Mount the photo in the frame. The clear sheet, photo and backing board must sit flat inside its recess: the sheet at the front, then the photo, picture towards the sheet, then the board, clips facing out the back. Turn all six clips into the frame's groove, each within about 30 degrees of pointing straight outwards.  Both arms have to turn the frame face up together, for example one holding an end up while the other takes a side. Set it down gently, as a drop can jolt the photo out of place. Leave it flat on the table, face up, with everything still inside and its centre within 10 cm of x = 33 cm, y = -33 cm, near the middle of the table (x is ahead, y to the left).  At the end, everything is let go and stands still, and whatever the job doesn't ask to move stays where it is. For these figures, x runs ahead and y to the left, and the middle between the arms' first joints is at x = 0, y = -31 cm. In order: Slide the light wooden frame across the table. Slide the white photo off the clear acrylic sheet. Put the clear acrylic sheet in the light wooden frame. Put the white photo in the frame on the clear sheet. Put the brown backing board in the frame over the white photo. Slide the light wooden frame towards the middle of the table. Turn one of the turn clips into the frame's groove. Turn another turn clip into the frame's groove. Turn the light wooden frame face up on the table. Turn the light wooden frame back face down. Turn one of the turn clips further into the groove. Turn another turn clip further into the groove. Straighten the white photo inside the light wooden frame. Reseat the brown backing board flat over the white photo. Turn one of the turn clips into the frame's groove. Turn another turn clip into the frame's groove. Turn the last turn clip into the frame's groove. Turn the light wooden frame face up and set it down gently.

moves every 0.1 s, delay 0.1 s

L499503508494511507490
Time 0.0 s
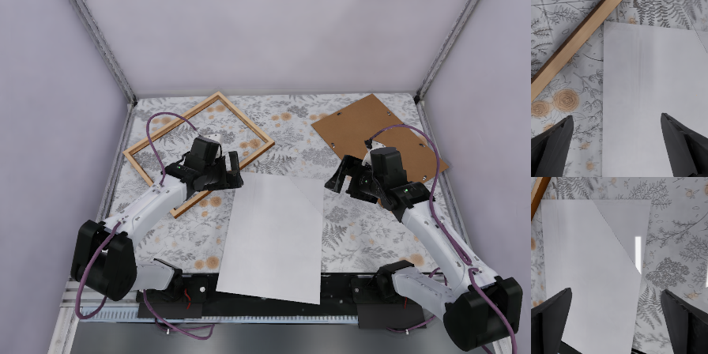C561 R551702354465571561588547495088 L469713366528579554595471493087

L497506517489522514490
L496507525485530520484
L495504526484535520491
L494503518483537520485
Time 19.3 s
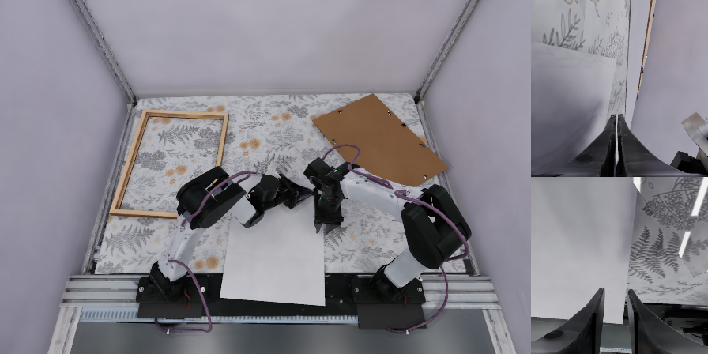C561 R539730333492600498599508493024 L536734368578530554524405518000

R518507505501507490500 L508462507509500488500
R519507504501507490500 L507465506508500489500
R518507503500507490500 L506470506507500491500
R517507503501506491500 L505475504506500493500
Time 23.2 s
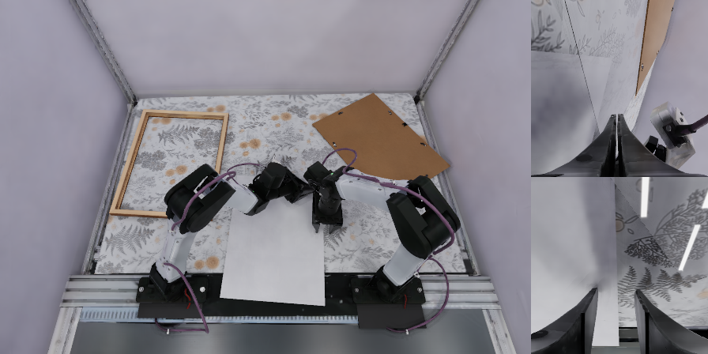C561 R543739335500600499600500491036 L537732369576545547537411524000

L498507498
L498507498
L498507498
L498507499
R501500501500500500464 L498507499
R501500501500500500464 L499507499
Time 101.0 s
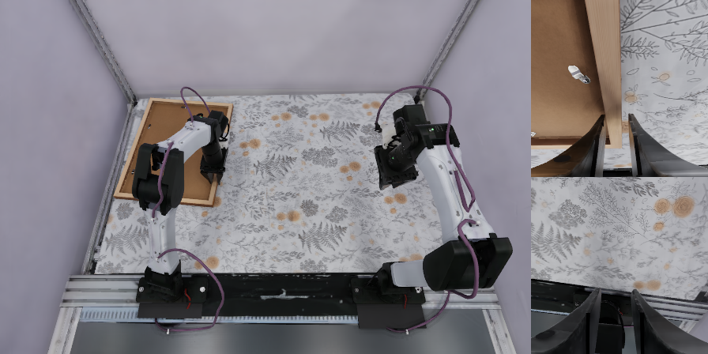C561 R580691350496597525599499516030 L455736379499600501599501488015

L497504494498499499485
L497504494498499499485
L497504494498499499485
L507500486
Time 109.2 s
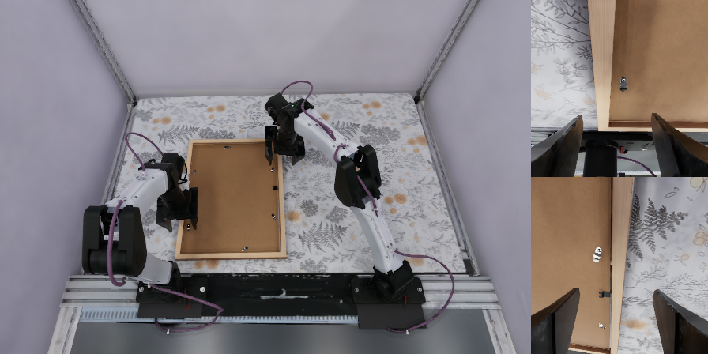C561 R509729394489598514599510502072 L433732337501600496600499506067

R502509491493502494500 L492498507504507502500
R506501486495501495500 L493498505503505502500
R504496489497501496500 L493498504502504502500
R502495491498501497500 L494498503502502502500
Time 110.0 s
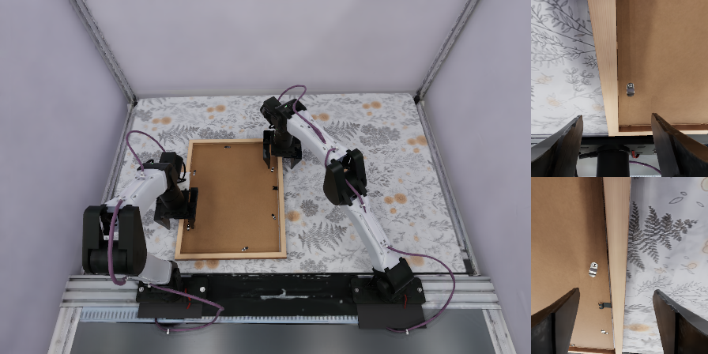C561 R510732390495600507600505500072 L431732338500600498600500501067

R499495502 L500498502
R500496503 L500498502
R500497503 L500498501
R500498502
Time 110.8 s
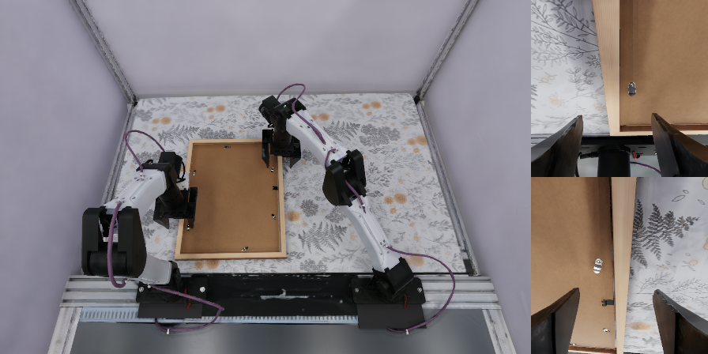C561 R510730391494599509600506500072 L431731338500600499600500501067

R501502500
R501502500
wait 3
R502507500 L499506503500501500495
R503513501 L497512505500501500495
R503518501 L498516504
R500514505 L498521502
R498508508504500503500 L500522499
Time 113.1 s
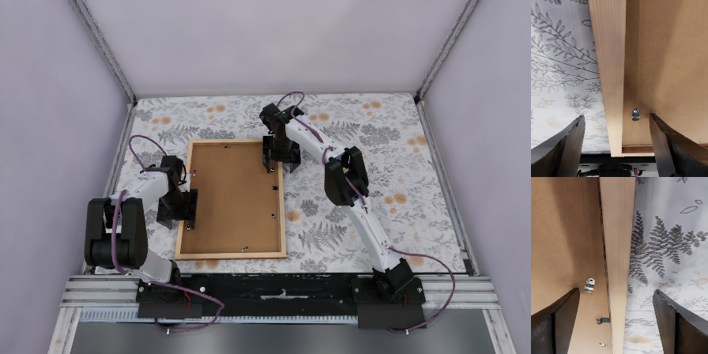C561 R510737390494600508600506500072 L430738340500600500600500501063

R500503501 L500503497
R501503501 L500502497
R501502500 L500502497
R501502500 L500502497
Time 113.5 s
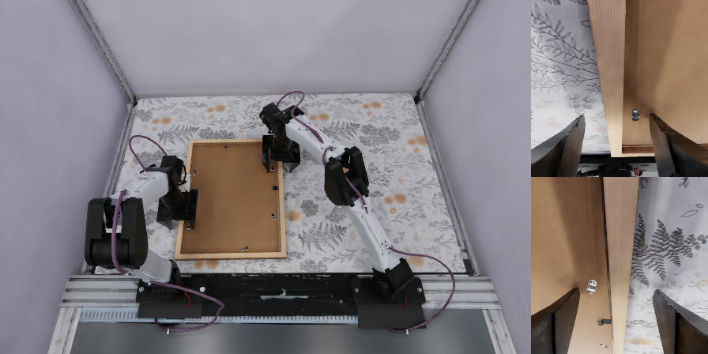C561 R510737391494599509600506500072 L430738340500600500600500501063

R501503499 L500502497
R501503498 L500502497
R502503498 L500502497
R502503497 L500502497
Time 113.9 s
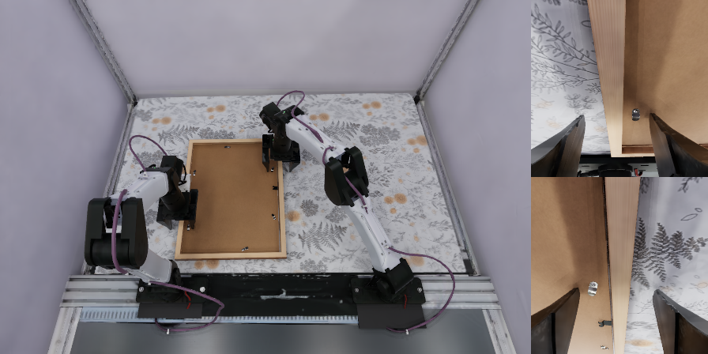C561 R510737391494599509600506500072 L430738340500600500600500501063

R502502497 L500502497
R502503497499500499460 L500502497499500500460
R502503497499500499460 L500502497499500500460
R502503497499500499460 L498502497499500501460
R506503497499501497472 L494502498499500503477
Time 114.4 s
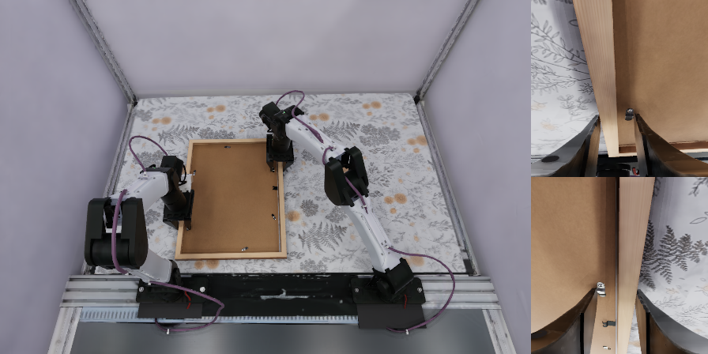C561 R508737392491599510600509501037 L432738340503600500600497501032

R507503497499501497472 L494502498499499503477
R507503497499502497473 L494502498499499503477
R506500497499502497514 L494499498499499503514
R506497497499502497500 L494496498499499503507
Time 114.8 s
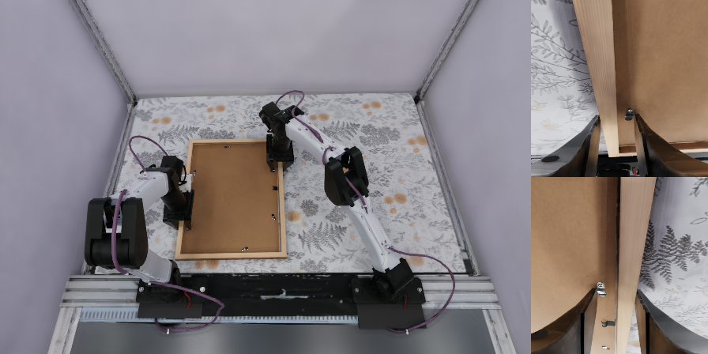C561 R508737392491599510600509502037 L432738340504600500600496501032

R506497497499502497500 L494496498499499503506
R501497497499501499491 L497496498
R500483498499501499491 L498483499
R500470498499500499493 L498470499
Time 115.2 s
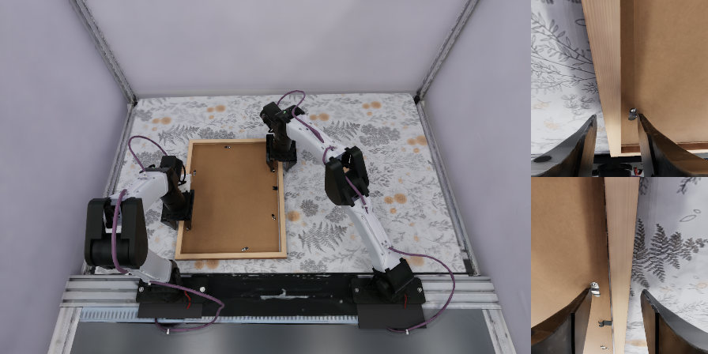C561 R509737391493599509600507500041 L431738340503600500600497501039

R503471498 L497470499
R502475497 L497473501
R502484492 L499480503
R499488494 L500485503
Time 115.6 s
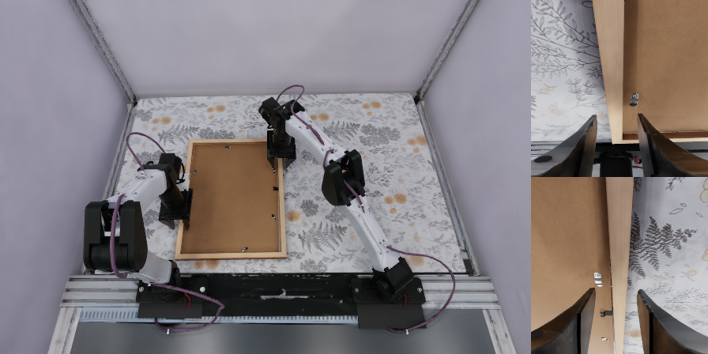C561 R511733391497600508600503500041 L430734338501600497600499501039

R495488498500500504500 L500486506
R494488499501500504500 L501486507504500500500
R494488500501500504500 L501488508504500500500
R494488500501500504500 L501491505503500500500
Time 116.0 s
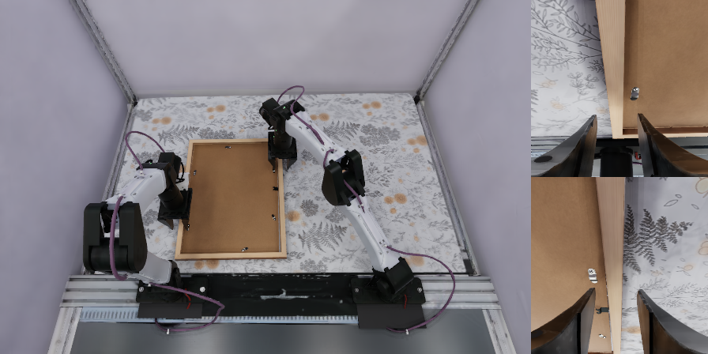C561 R511733391497600507600503500041 L430731340501600499600499501039

R494488500501500504500 L501496502
R495490500501500503500
R496492500
R498492501
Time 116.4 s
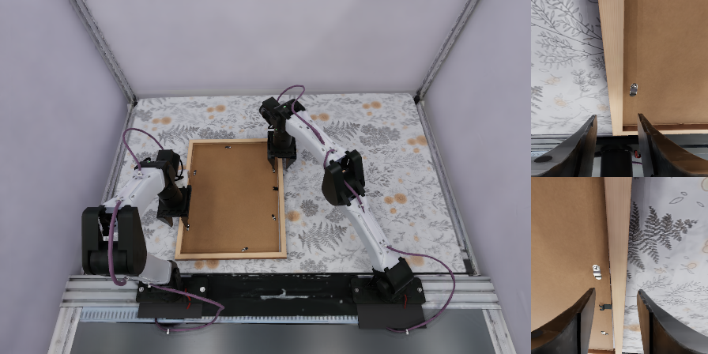C561 R511732391495600507600505500041 L430730340501600499600499501039

R499494501
R500498500
hold
hold
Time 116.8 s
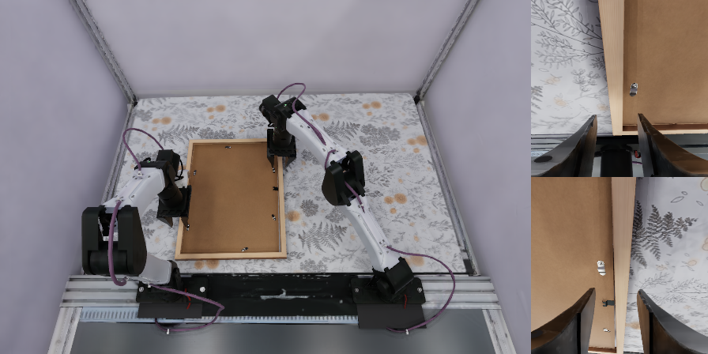C561 R510730391494599508600506499041 L430730340501600499600499501039

hold
hold
hold
hold
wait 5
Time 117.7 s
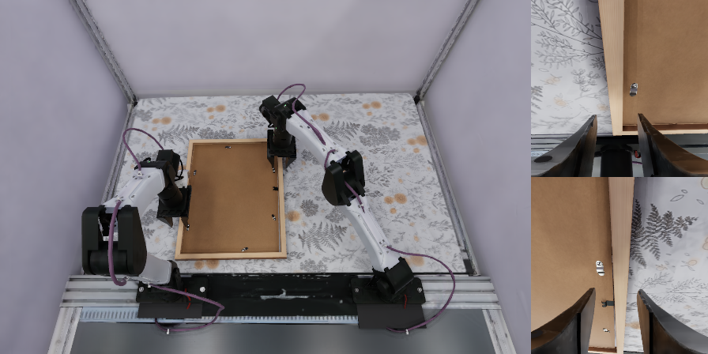C561 R510730391494600508600506499041 L430730340501600499600499501039

hold
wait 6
R501503499501500500525 L500503497500500500521
R502506497501500500525 L501506495500500500521
R501511498501500500519 L501511495500500500516
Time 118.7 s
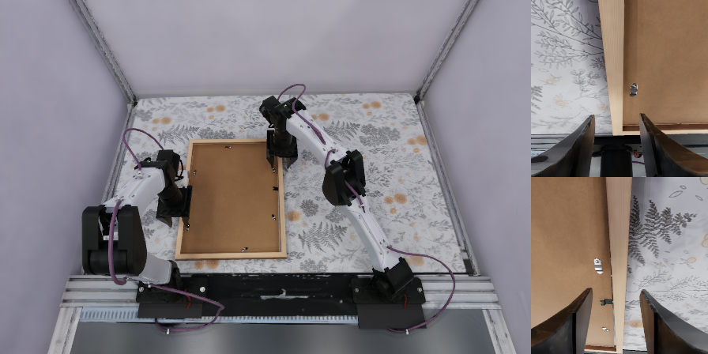C561 R512731388497600505600503499065 L430730340501600499600499501058

R496511506504500502500 L501516494
R494514510504500503500 L501520493
R495517509503500502500 L501521493
R496516508503500502500 L501521494
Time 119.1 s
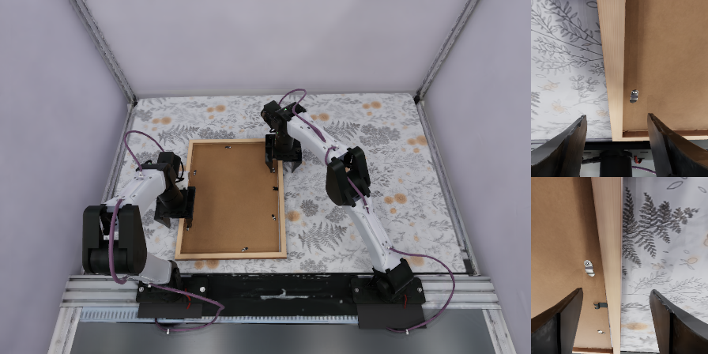C561 R512735388496600506600504499066 L430734339501600500600499501059

R495515507503500502500 L501520495
R496512506 L501515495
R496505507503500502500 L501511495
R496503507503500502500 L501508494
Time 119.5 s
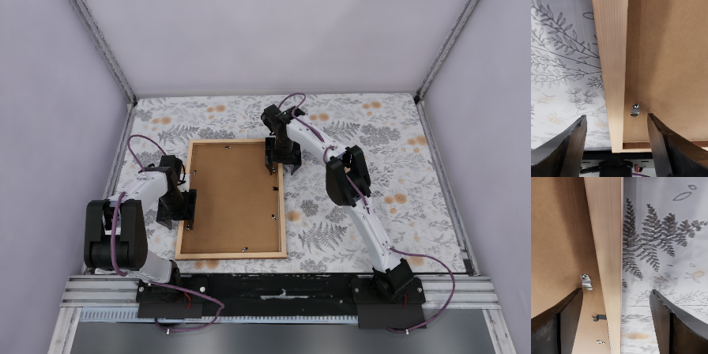C561 R512737388496600506600505499066 L430737340501600500600499501059

R497503505 L501507493
R497503505 L501506491
R497503504 L501506491
R497503504 L500505492
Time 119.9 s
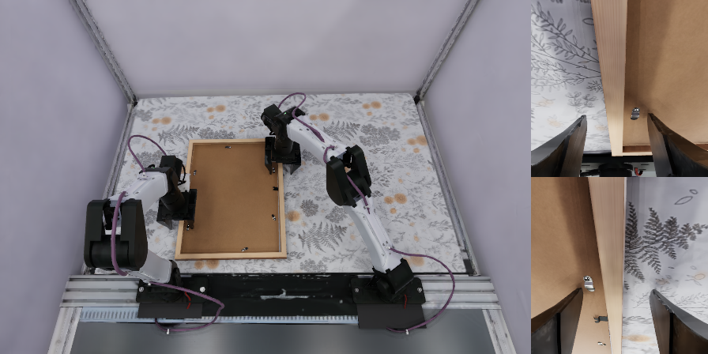C561 R511737389495600508600505499066 L430738340501600500600499501059

R498504502 L500503494
R499503502 L500503494
R499503501 L500503495
R500503501 L500503495
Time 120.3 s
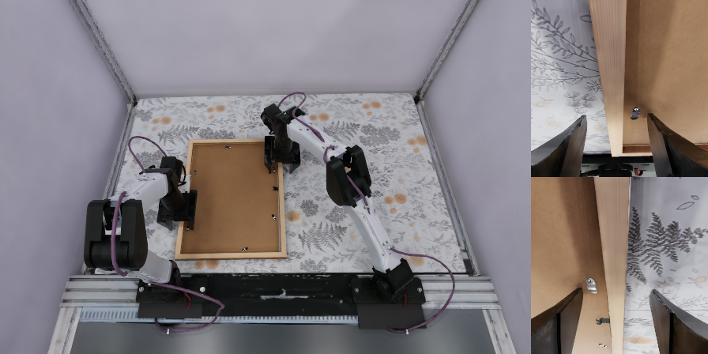C561 R511737390494599508600506499066 L430738340501600501600499501059

R500503500 L500503494
R500503500 L500503495
R500503500 L500503494
R500503499 L500502495
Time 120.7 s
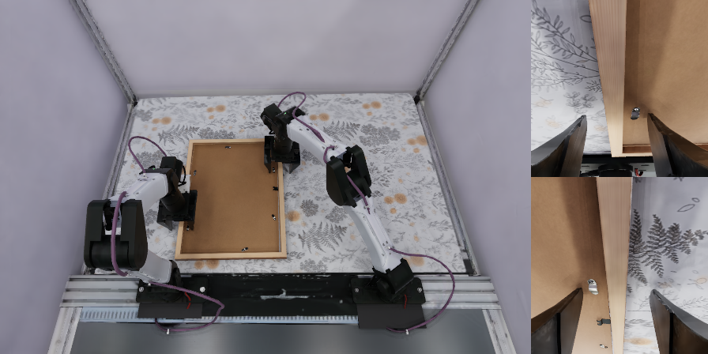C561 R511737390494599509600506499066 L430738340501600501600499501059

R501503500 L500502495
R501503499 L500502495
R501503499 L500503494
R501503499499500499460 L500502495498500500460
R501503499499500499460 L500502495498500500460
R502503499499500498460 L498502495498500501460
R506504498498501497476 L495503496499500503478
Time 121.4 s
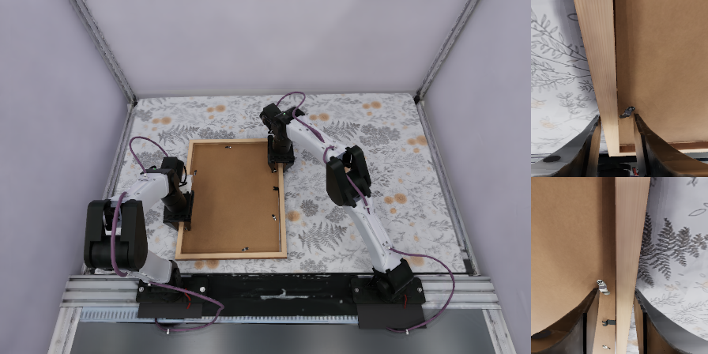C561 R509737390492599510600508500030 L432738339503600500600497500030

R504504497498501497479 L496503496499500502479
R503504498499501498482 L496503496499500502479
R502503499499500498482 L495502496
R503503499499501498482 L496502496
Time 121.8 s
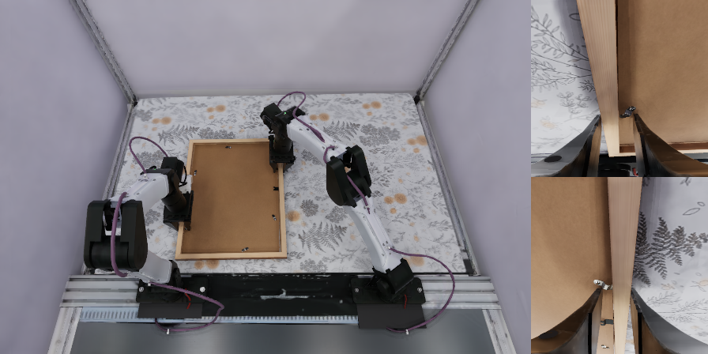C561 R510737390492599509600508500027 L432738339502600501600498501030

R503503499 L496502496
R502503499 L496503496
R502503499 L496502496
R502503499 L496502496
R502503499 L496503496
R502503499 L496502496
R502503499 L496502496
R502503499 L496502496
R502503499 L496502496
R502503499 L496503496
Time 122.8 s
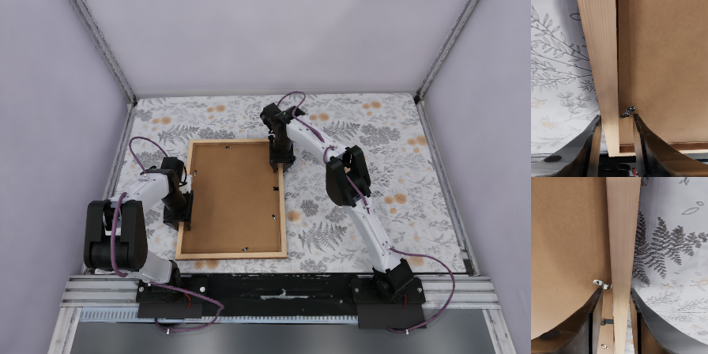C561 R510737390493599509600507500026 L432738339502600501600498501029

R501503499 L496502496
R501503499 L496503496
R501503499 L496502496
R501500499499500499514 L496499495498500502514
R501497499499500499513 L496497493498500502513
R501497499499500500512 L496497493498500502512
R497497499499498502500 L498497494
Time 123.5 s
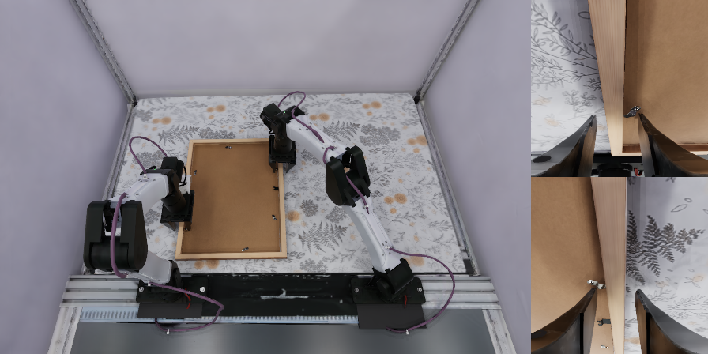C561 R511737390497600509600504497039 L430738339500600501600500501041

R496482499500497503500 L500498495
R496468499500496503500 L500498495
R496463484500496503500 L500501495
R497460470501496503500 L500504495
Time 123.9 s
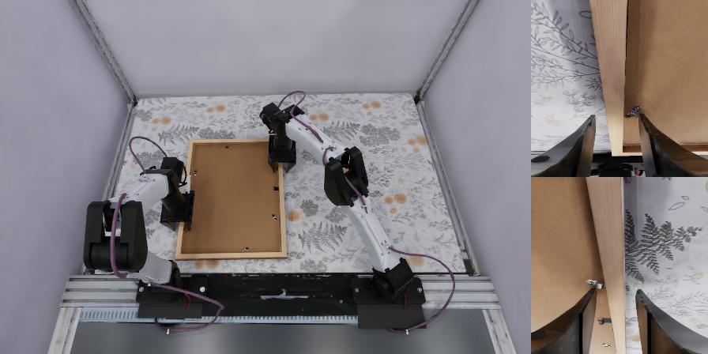C561 R511736390498600507600503496039 L431738339500600501600500501041

R498464446500496502516 L500503496
R493460429499495503516 L499503496
R484462418499494505528 L498503498
R478465417500495508517 L497502498
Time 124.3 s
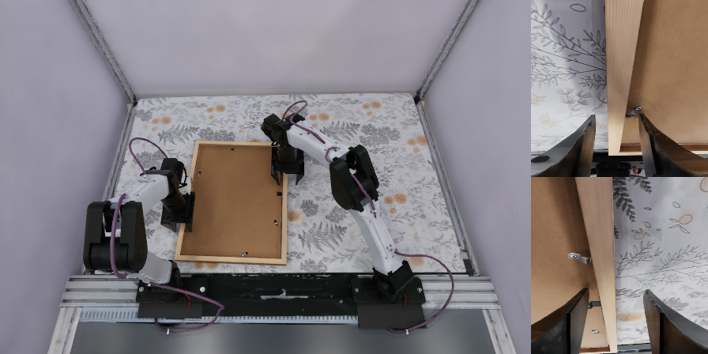C561 R517734366510599497599490497064 L431738338502600500600498501041

R476476433502496510520 L497502498
R476486449503498512509 L497502498
R476488475504499514506 L497502498499501501465
R478486491504499514500 L497502498499501501465
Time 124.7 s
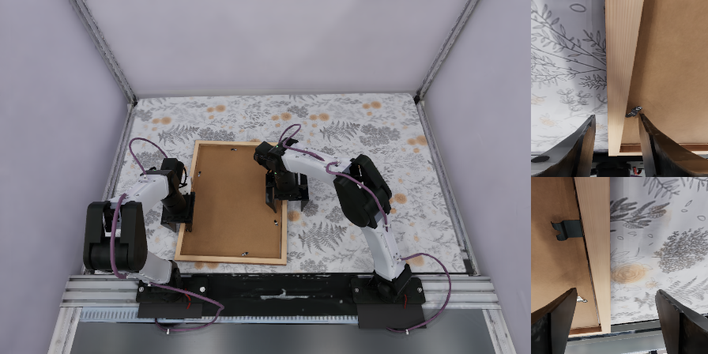C561 R516736349513599495599487498078 L432738338503600500600497501033

R477479502505499515500 L496502499499501502474
R479478501504498514500 L494500499500500503479
R480478501504497514500 L494500500500500503480
R480478501504497513500 L494500499499499502480
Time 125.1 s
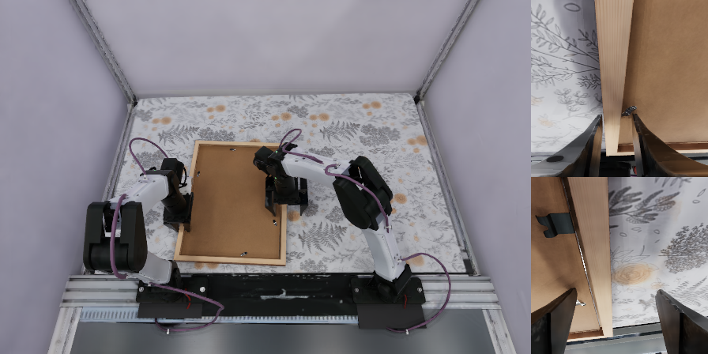C561 R515736350511599497599489496078 L432738338503600500600497500027

R481478500503497512500 L495500499
R485481498501496510500 L495500500
R490486497500497507500 L495500500
R495493497499497503500 L495500500
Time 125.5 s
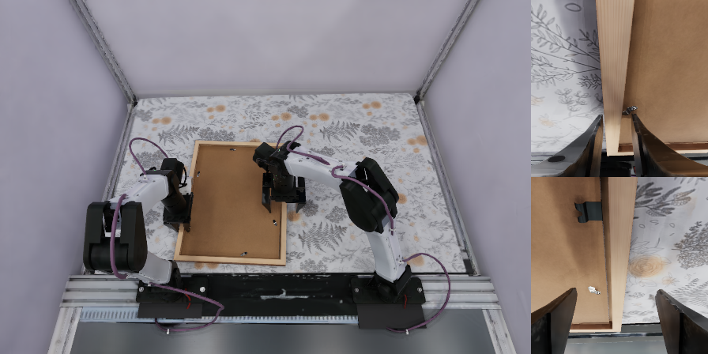C561 R511731350501600501600499497078 L432738338502600500600498500026

R499499498 L495500500
L496500500
L496500500
R502501500 L496500500
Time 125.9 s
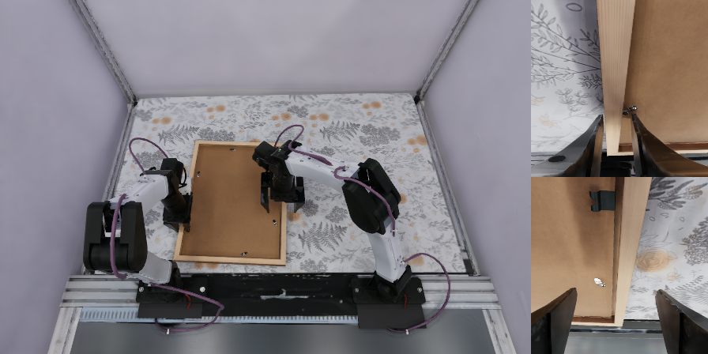C561 R510730350500600500600500499078 L432738338502600500600498500026

R502501501 L496500500
L496500500
L496500500
L497500500
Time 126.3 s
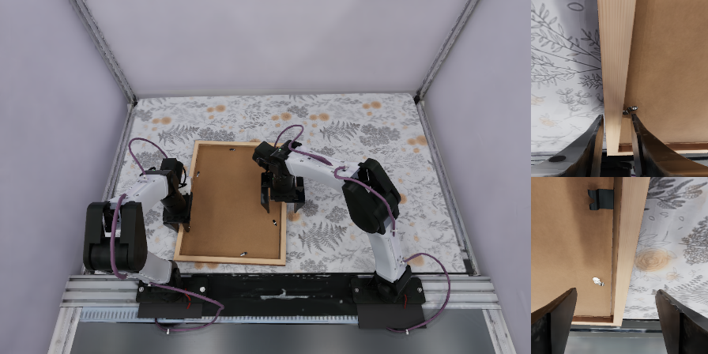C561 R511730349500600500600500499078 L431738338502600499600498500025

R501502501 L497500501
R501502501 L497500501
R501503501 L497500501
R501503501 L497500501
R501503501 L497500501
R501503501 L497500501
R501503500 L498500501
R501502500 L498500501
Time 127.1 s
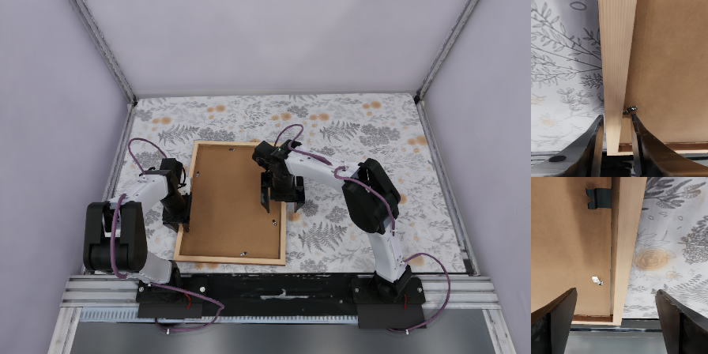C561 R511730350501600500600499499078 L431738338502600499600498501025

L498500501
L498500501
L498500501
L498496501500500502514
L498493501500500502511
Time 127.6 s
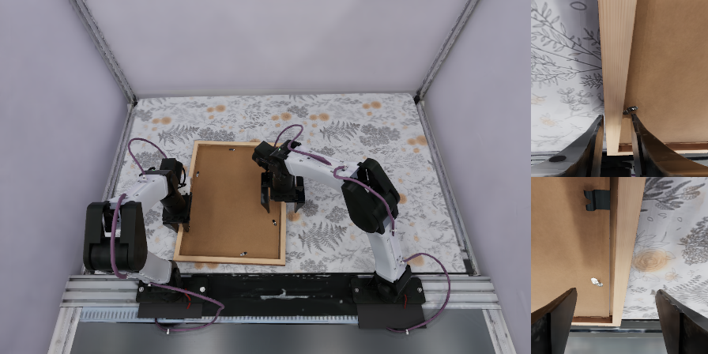C561 R511730350501600500600499499078 L431738338502600499600498501025

L498493501500500502515
L502493501
L503493501
L504493501
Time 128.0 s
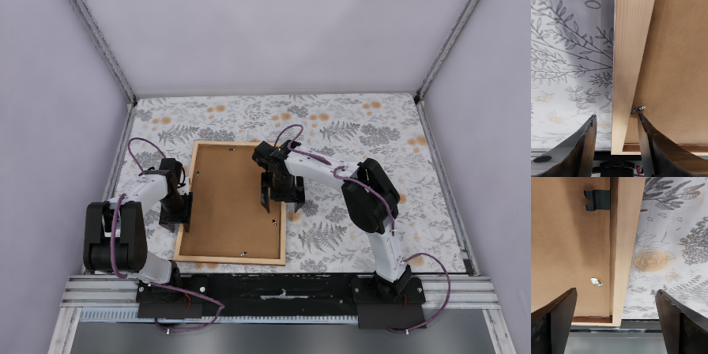C561 R511730350501600500600499499078 L429738338499600499600501501040

L504493501
L504493501
L504484501
L504474502
R500500497500501500500 L504467502
